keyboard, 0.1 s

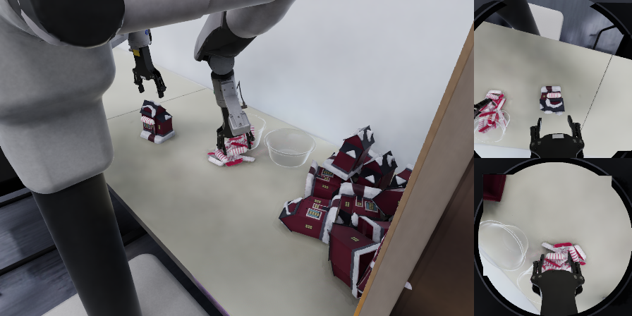R 6 481 759, 17 98 3, -97 18 -19, 63. L -253 374 898, 6 99 8, -84 1 54, 70. Camera 522, 1 56 83, 100 -2 0

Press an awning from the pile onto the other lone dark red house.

R> a1 L> d1 r2
